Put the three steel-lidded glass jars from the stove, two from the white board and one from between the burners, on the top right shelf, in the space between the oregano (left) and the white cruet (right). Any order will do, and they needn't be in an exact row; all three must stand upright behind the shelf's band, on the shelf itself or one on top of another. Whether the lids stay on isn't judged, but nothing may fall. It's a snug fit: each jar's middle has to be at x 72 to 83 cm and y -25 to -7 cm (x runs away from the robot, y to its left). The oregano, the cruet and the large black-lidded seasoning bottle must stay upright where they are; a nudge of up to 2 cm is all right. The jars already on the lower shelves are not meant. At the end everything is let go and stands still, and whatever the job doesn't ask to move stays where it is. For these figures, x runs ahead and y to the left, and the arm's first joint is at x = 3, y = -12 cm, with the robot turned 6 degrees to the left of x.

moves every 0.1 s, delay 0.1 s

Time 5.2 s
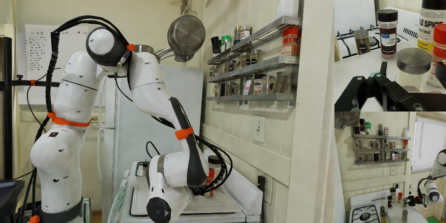C504 R537590427541520589591502458071e459469383

R501504498
R501503499
R500502499
hold
hold
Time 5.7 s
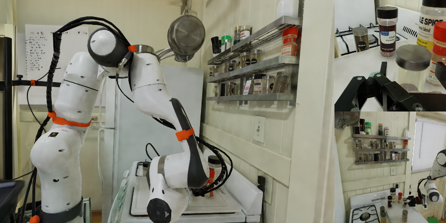C504 R537592427541521589591500458071e460470383

hold
hold
R500499500500501500460
R500499500500501500460
R500499500500500500460
R499499499500500500460
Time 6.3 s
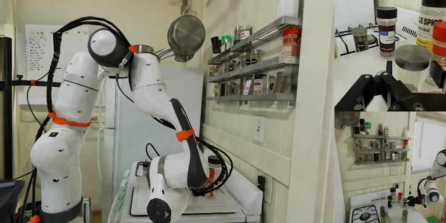C504 R537591427541521589591500458052e460470383

R499499499500500500460
R499499499500500500460
R499499500500500500460
R499499500500500500460
R498499501
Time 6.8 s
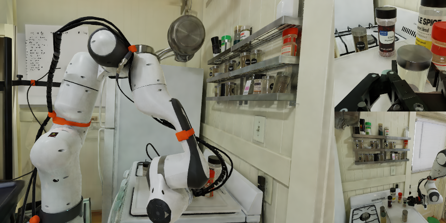C504 R537591427541521589591500458044e459469383

R499499500
R499499500
hold
R499491500
R499482500
R499465500
R498449500
R497432499
R496418499
R496409499500502502490
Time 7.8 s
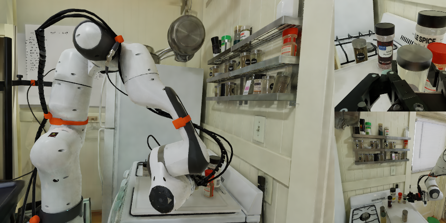C504 R539577427541520589591499458044e445464378

R496406499500504502490
R497404500500507501490
R499404500500510501490
R502403500501513501490
R504403500501515502490
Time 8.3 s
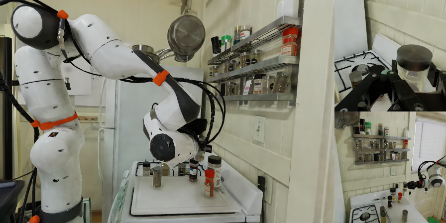C504 R542546426548520585587498451044e417460370

R507402499502517502490
R512401499502518501490
R516400499503518501490
R518401500503518501490
R520402500503518501490
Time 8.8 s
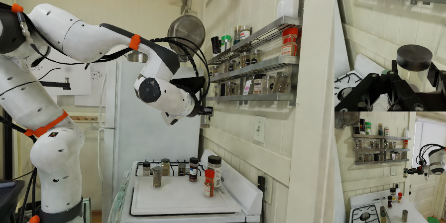C504 R546510425565520573575497434044e394465366

R522404500503518501490
R524404500503518501490
R526404499503519501490
R528404498503519501490
R530404498503519501490
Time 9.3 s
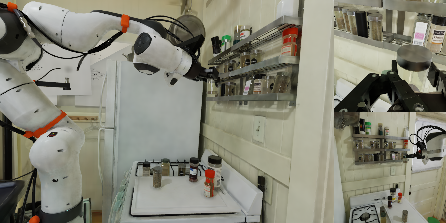C504 R551474424580519556558497419044e389467370

R533406499504519501490
R536406498504520501490
R537406497505520501490
R537405497505519501490
R539409498505515501490
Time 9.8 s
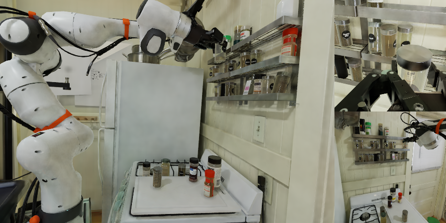C504 R559437424593518532533495406044e394466390

R541412499505512501490
R543423500505508501490e564492523
R544433500505505501490e567492513
R539448499505502501490
R531457498505501501490
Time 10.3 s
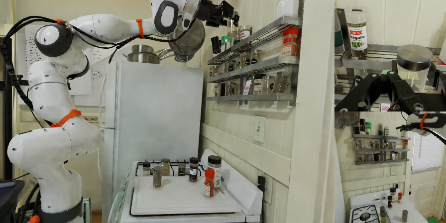C504 R571414425596518519520496402044e409465403

R520468498505499500490
R511475497505499500490
R505481497504498500490
R502485497504499501490
R502487497503499501490
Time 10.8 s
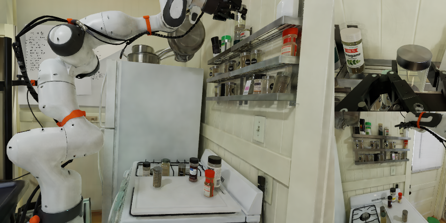C504 R576409425596518520521497402044e417464403

R502488497503499501490
R502490496503499500490
R502493497
R502497498
hold
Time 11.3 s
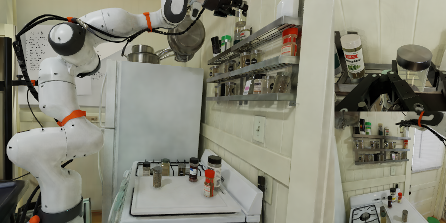C504 R576406424596517521521499402044e419463401

R499501502
R499502502
R498502502
R498501501
hold
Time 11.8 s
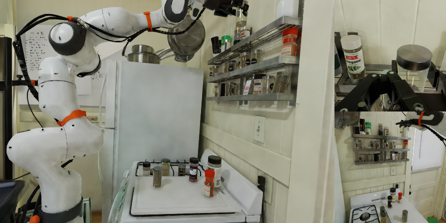C504 R576406425596517521522499402044e419463401

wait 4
R499502499
R500502498
R500502498
R500502498
hold
hold
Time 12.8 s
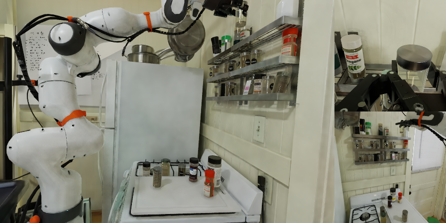C504 R576406425596517521522499402044e419463401

hold
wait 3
R507499502
R514499504
R522499506e524502507
R529496506e532504508
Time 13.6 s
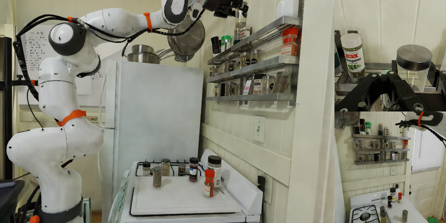C504 R578408426596518520521499402044e421463402

R532493505
R531489504
R529486505e539505502
R528484504502498499490e539506502
R527484504
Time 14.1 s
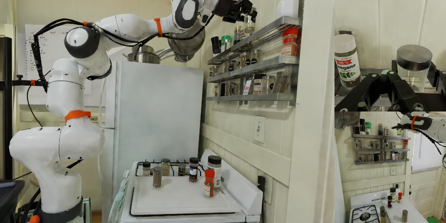C504 R588410428596519519520499402044e430465405

R526485505
R524485505
R523484505e541515508
R519487503e534516512
R516491504
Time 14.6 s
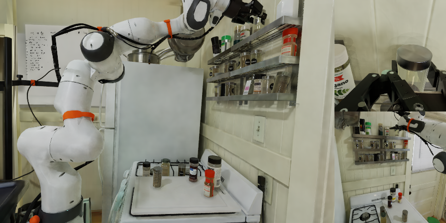C504 R600410429596519521521504402044e443468407

R511497506496500497490
R507500506495499497490
R502500503495499496490
R501500499495499496490e500506512
R499496496495499496490e500506512
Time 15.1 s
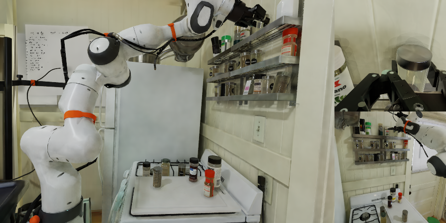C504 R603414432596520521520505402044e447471411

R498496496494499495490
R498498498493499496490
R498500499493499496490
R498500498493498496490
R499501497494498496490e497504510
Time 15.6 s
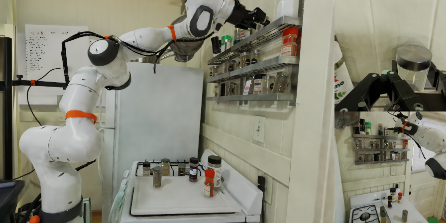C504 R603416431596519520519506402044e446473414

R500503497494498497490e498505511
R501503497493499497490
R501503498492499498490
R501503498492499498490
R501503498493499499490
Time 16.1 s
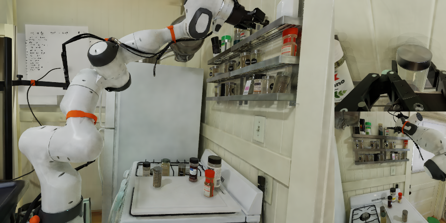C504 R602416431596517521520506402044e445473416

R502503497493499499490
R502503497493498499490
R502503497494498499490
R502503497495499499490
R502502498496500500490
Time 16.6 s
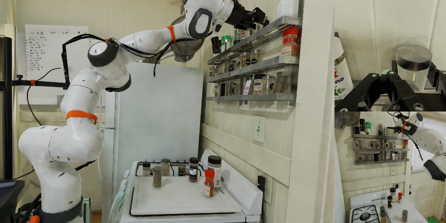C504 R602416431596517521521503402044e445474417

R501502499
R501502499
R501502499
R501502499
R501502499
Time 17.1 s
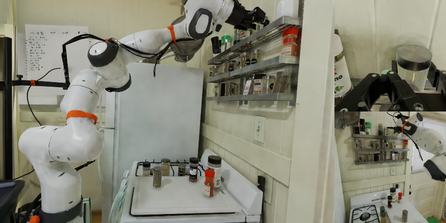C504 R602416431596517521521500402044e445474417

R501502499
R501502499500500501514
R501502499500500501508
R501502499500500501508
R500498499
R498492501
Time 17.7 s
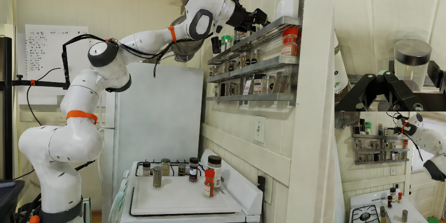C504 R603419430596519520521500402051e445474417

R498491502
R498491502
R498492502
R499494501
R499496500
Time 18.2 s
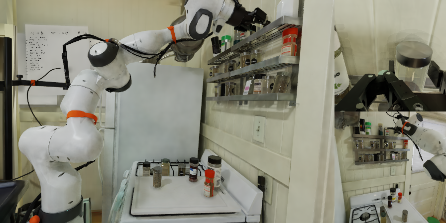C504 R603417431596518521521499402051e445474417

R500498499
hold
hold
hold
hold
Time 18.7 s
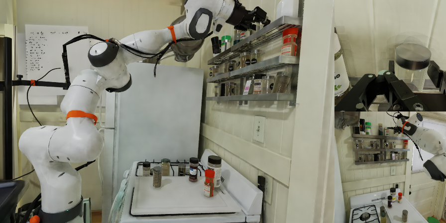C504 R603417430596518520521499402051e445474417

hold
R493499500
R486498498
R475498496
R465501494
R452505490
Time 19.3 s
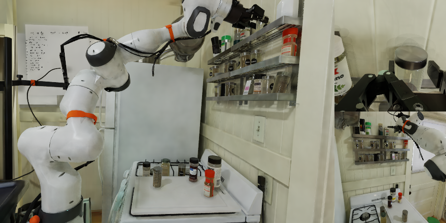C504 R597414430597516520520500402051e439473418

R442508487e438497513
R434517484499497501500e428500513
R429525483499496501500
R427543485498492501500
R427559486498489501500
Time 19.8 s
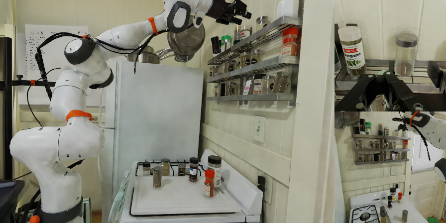C504 R575414426595516526526501403051e418471418

R433578488498484501500
R438592489498481501500
R442600490498479501500
R443603492499477501500e432512468
R443602494499476501500e439512465
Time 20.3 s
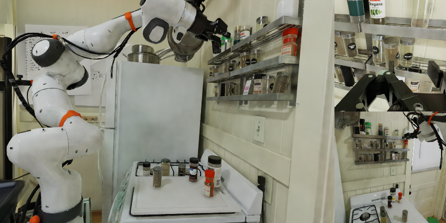C504 R557438423588518545545500411051e395474415

R442600496499475500500
R442598498500475500500
R441597499500474499500
R441596500500474499500
R441594501501474499500
